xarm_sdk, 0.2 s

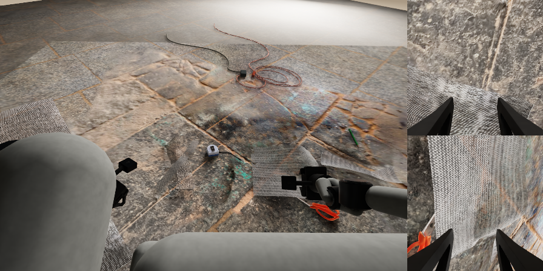R 441 -297 140, 59 0 -81, 81 -1 59, 44. L 371 335 132, 7 -5 -100, -54 -84 0, 45. Base. Camera 62 62 755, 70 -1 -72, 0 -100 2
right.set_servo_cartesian([441.2, -296.8, 140.5, 144.1, -0.3, 89.6])
right.set_gripper_position(411)
left.set_servo_cartesian([371.0, 334.9, 131.7, 179.9, -5.0, -32.4])
left.set_gripper_position(426)
base.move(0.0, 0.0, 0.0)

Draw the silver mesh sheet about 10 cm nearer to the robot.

right.set_servo_cartesian([438.7, -297.0, 138.6, 144.5, -0.3, 89.4])
right.set_gripper_position(420)
left.set_servo_cartesian([371.3, 334.8, 131.7, 179.9, -5.1, -32.4])
left.set_gripper_position(433)
base.move(0.2, 0.0, 0.0)
